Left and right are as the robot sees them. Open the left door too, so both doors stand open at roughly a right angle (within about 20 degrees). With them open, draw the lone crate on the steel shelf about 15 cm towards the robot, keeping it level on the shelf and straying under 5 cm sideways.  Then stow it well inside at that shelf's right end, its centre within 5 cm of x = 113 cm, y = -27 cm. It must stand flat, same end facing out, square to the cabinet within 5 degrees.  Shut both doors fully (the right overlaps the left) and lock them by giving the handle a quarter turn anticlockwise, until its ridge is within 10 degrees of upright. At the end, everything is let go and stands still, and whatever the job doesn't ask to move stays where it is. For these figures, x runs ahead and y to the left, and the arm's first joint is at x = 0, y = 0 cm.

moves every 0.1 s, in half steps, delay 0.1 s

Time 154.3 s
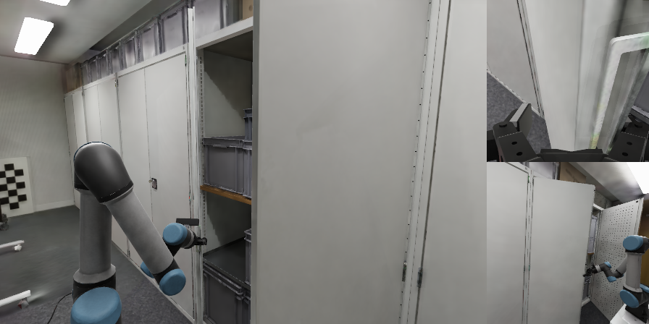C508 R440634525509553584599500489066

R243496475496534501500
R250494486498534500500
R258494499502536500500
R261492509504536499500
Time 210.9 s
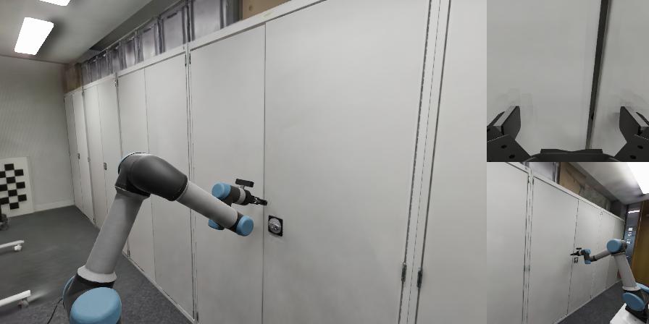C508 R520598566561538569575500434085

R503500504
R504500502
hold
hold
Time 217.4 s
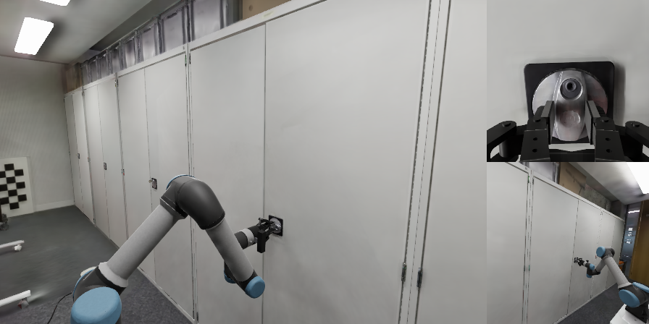C508 R534622545572500570497600502027

hold
hold
hold
R500498500489500489490
R500498500480500479490
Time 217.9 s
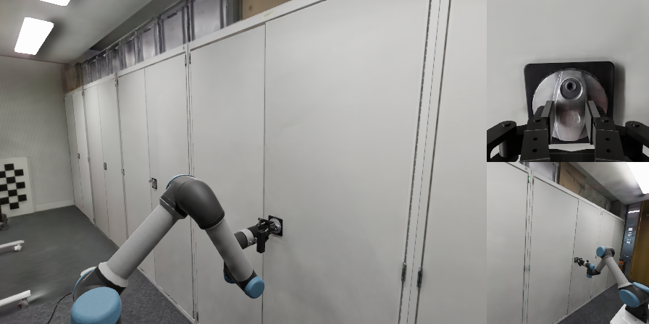C508 R534622545572501570497600502027

R500498500455500456490
R500498500436500437490
R500498500412500414490
R500498500398500400490
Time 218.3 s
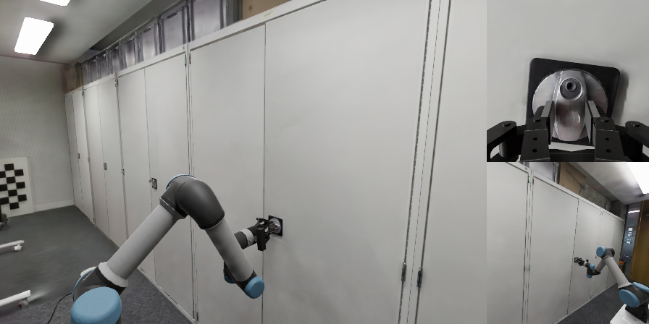C508 R534622545572501569512598487027

R500498500387500389490
R500500500380500384490
R500500500384500386490
R500500500389500393490
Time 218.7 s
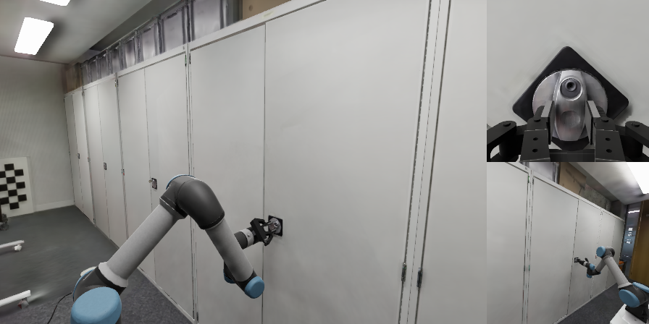C508 R534622545572500569550569448027

R500500500409500410490
R500500500425500428490
R500500500450500451490
R500500500470500470490
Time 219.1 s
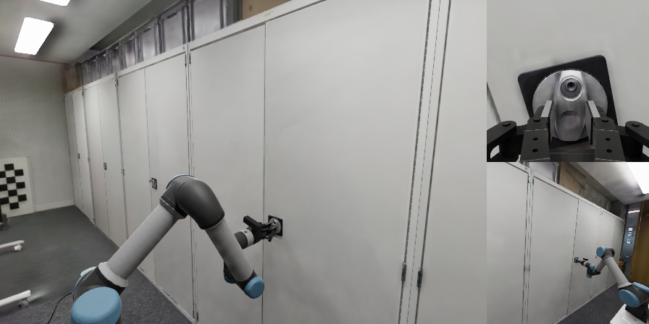C508 R534622545572500569568519429027

R502500500484500484490
R502500500493500493490
hold
hold
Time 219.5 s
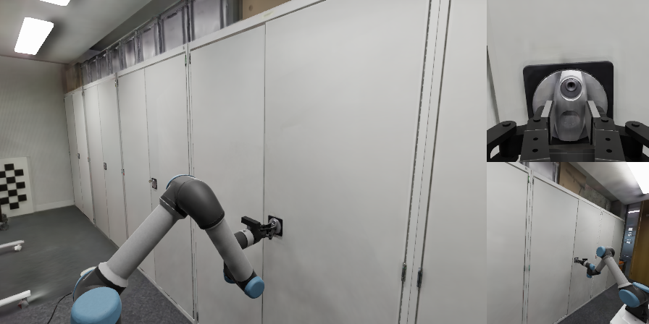C508 R534623545572500569569506428027

hold
R500500500500500500524
R500500500500500500524
R493500493500500500524
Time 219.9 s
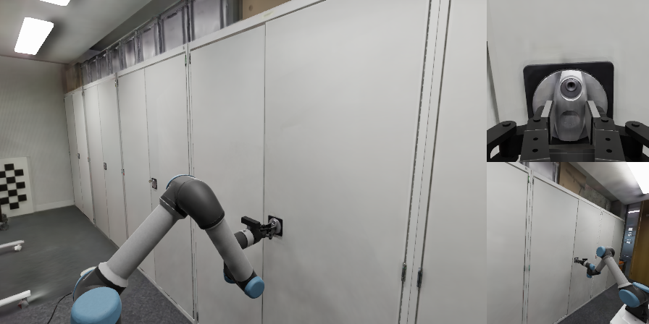C508 R534623545572500569569505428027

R486500486500500500524
R464500465500500500517
R447498445
R425496424
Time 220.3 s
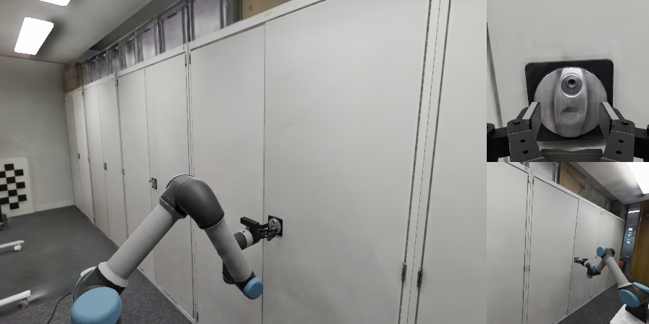C508 R532623543572500570570505428051

R409496408
R407496407
R411494412
R429494428
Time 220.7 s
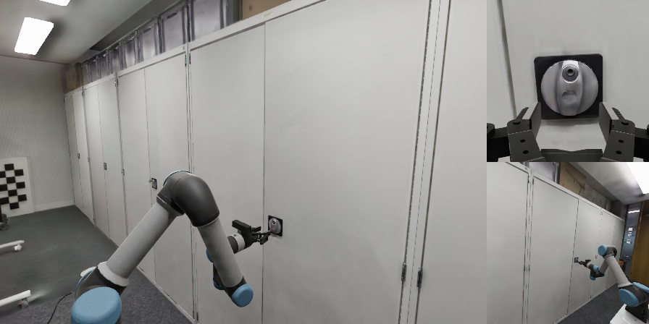C508 R523623534572500570570505428051

R445494444
R464496463
R479496477
R488496486
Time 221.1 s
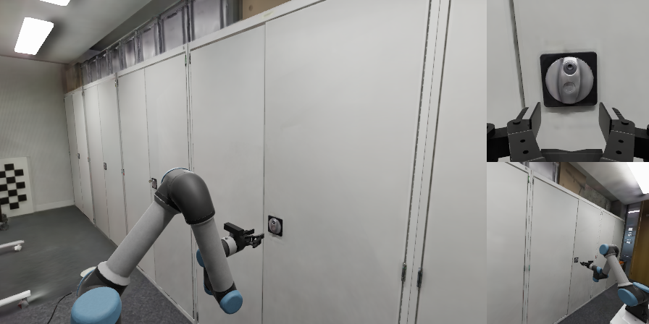C508 R515623527572500570570505428051

R493496493
R497496496
R498496498
hold
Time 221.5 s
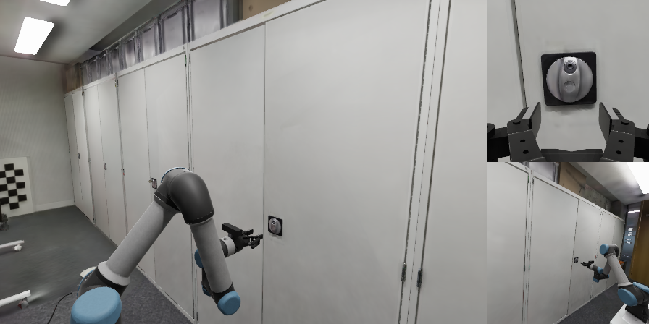C508 R514623526572500570570505428051

hold
hold
hold
hold
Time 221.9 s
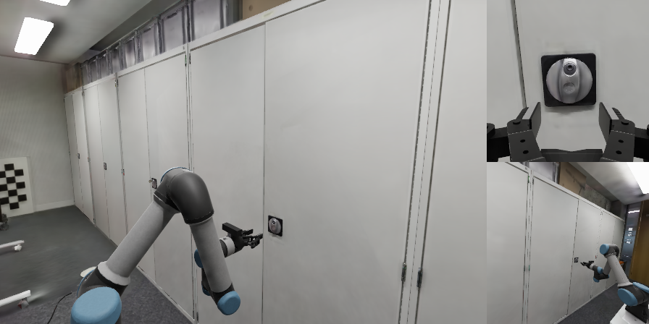C508 R514622526572500570569505428051

hold
hold
hold
hold
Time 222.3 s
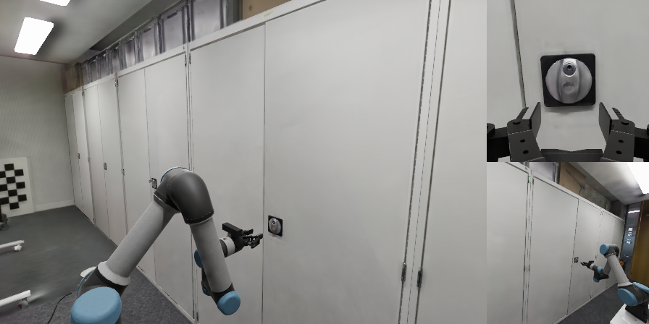C508 R514622525572500569569505428051

hold
hold
hold
hold
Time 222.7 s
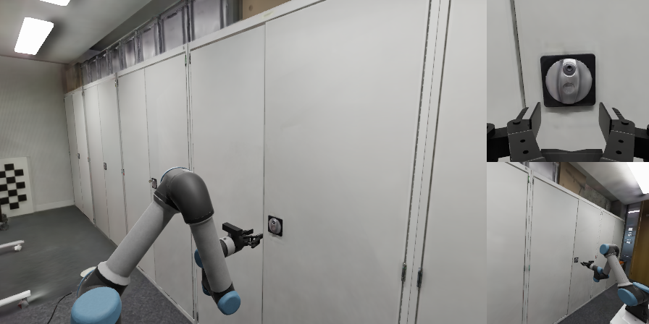C508 R514622526572500569569505428051

hold
hold
hold
hold
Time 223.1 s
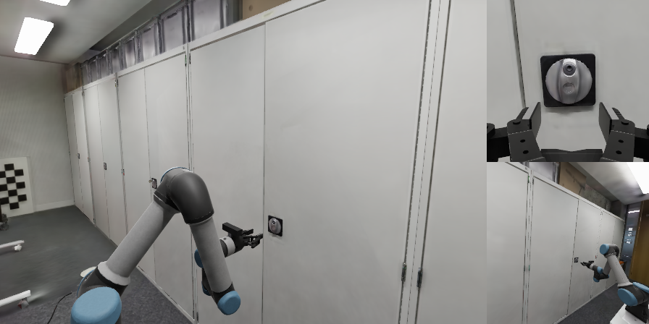C508 R514622526572500569569505428051

done
